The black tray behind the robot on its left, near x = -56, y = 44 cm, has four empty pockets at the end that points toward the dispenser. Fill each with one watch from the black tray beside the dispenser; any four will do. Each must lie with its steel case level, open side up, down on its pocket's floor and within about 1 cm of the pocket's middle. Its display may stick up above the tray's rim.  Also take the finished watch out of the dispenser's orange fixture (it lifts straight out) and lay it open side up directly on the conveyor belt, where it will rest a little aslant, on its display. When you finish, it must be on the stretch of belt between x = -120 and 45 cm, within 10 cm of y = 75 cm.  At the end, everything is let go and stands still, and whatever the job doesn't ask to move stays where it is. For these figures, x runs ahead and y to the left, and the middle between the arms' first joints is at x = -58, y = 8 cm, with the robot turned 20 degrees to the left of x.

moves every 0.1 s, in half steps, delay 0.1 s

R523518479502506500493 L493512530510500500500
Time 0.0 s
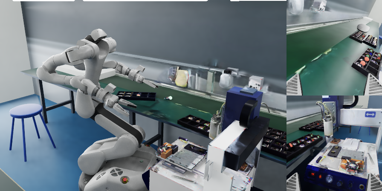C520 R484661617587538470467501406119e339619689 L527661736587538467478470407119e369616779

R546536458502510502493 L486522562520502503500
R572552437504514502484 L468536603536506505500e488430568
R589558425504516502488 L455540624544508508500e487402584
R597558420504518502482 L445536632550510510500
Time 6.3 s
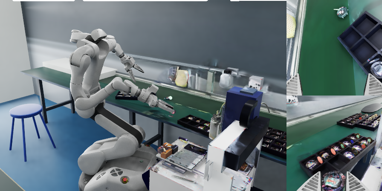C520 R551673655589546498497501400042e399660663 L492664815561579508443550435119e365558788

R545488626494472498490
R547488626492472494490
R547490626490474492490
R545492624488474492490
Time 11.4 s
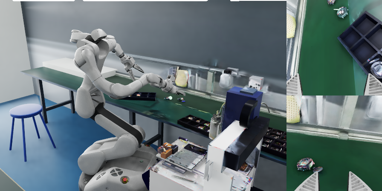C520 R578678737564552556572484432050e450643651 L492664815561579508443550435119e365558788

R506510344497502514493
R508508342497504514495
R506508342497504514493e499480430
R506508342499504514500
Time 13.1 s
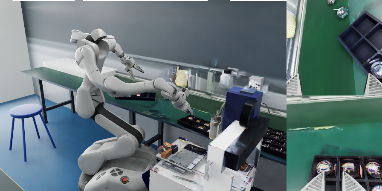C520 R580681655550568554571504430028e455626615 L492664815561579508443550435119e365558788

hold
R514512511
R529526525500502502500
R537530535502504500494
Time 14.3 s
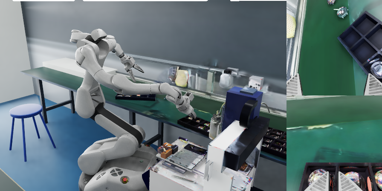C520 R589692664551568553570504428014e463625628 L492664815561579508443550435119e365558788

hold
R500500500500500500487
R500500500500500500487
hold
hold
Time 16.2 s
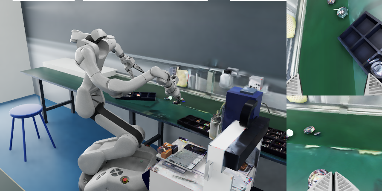C520 R565673703540568561584499446002e456632626 L492664815561579508443550435119e365558788

R411506633500480500498
R415504631500480500498
R415500631500480498498
R415500629500480498498
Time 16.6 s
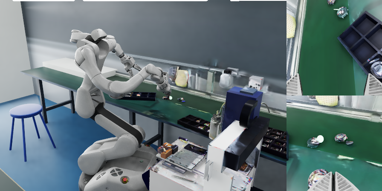C520 R548674729532568566591498459002e455636634 L492664815561579508443550435119e365558788

R413500631500480498498
R415498631500480498498
R415496631500480498498
R417496631500480500498
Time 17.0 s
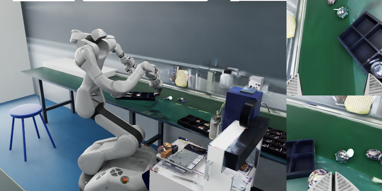C520 R532674755524568569596495472002e455638645 L492664815561579508443550435119e365558788

R417498629500480500498
R419500627498478498498
R423500625498478496498
R446510596500484496498
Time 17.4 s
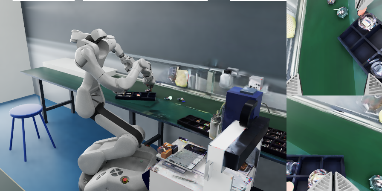C520 R515675780514569571599494487002e456637658 L492664815561579508443550435119e365558788

R461522569502492498498
R483518531
R487506514
hold
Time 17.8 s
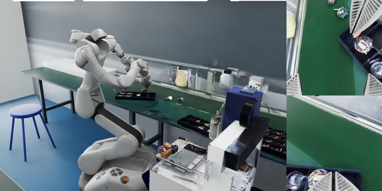C520 R509678791511569572599492493002e455637666 L492664815561579508443550435119e365558788

hold
hold
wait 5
R504504512
R507508524
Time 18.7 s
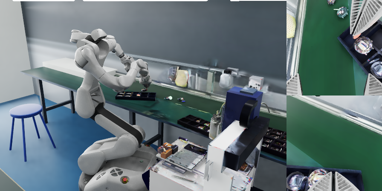C520 R509678792511568572599493492002e454637666 L492664815561579508443550435119e365558788

R503516518
R498524508
R496524502
R496520500
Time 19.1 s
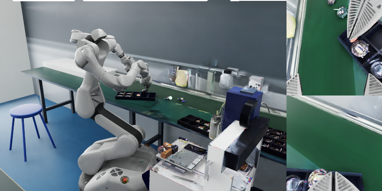C520 R510681795511568572599493492002e454637668 L492664815561579508443550435119e365558788

R496518500
R494518500
R494516500e504498492
R492516500e504498492
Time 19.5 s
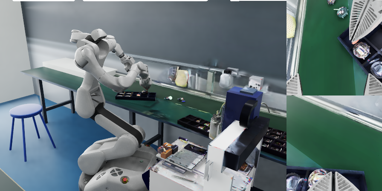C520 R509684795511568572599493492002e453638668 L492664815561579508443550435119e365558788

R496512496
R496512498
R498518500500498508498
R500526500501498514498
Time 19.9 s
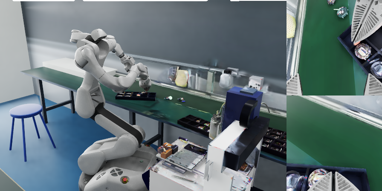C520 R508687795510568572599493492002e453638667 L492664815561579508443550435119e365558788

R506524500501500514498
R506518500501500514498
R502508502502500510498
hold
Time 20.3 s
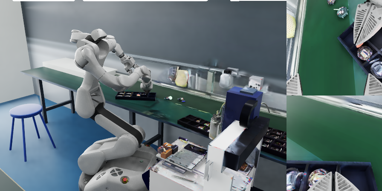C520 R509692795504569573600503492002e453637669 L492664815561579508443550435119e365558788

R500496500
R500496500
R500496500
hold
hold
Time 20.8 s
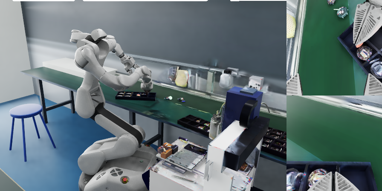C520 R509692795503568573600504492002e454637670 L492664815561579508443550435119e365558788

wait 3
R500500500500500500516
R500500500500500500516
R500500500500500500513
hold
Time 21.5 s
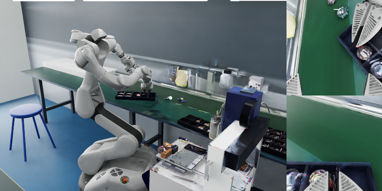C520 R509692795503568573600504492016e454637670 L492664815561579508443550435119e365558788

hold
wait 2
R500488500
R500476500
R498460500
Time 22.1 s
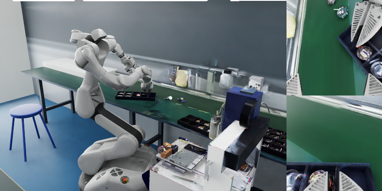C520 R509690795503568573600504492017e454636669 L492664815561579508443550435119e365558788

R496450500
R513450470498502498500
R530456441498506496500
R552480404496514496500
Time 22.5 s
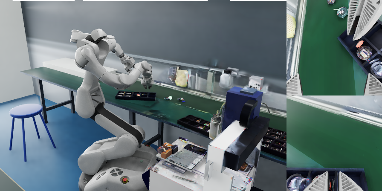C520 R511681792505568573600503491017e457635667 L492664815561579508443550435119e365558788

R560500382496518496500
R567512370496520496500
R563516370496518496500
R561518370496518496500
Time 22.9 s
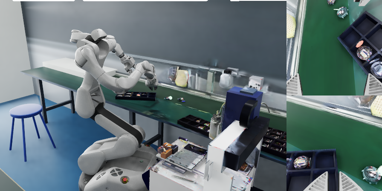C520 R524678769516569571598499479017e457637652 L492664815561579508443550435119e365558788

R561516370496518498500
R561514372496518498500
R561512376498518496500
R561512376498518496505
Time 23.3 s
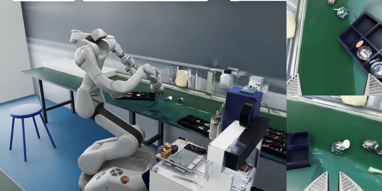C520 R538680744527570567594496467017e454638638 L492664815561579508443550435119e365558788

R559514376496518496505
R559514376496516496500
R561514376498516496500
R565514370496518496500
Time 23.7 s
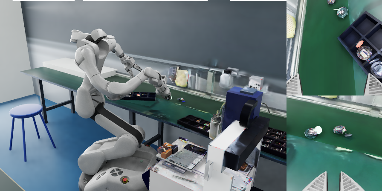C520 R551680719537569562590492456021e451637627 L492664815561579508443550435119e365558788

R563514370496520498500
R565514370496518496500
R567512370496518496500
R569510370496518496500
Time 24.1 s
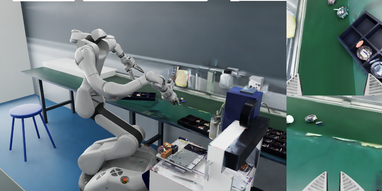C520 R564682694546569556583489445021e448635619 L492664815561579508443550435119e365558788

R569508370496518494500
R569508370496518494500
R567508370496520496500
R567506372496518496505e516490505
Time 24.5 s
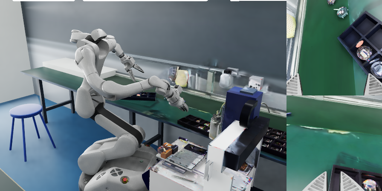C520 R578683669555568549575486436021e449632616 L492664815561579508443550435119e365558788

R565504376496518496505e520488509
R547508410498514496500
R539504431496510496500
R521502463
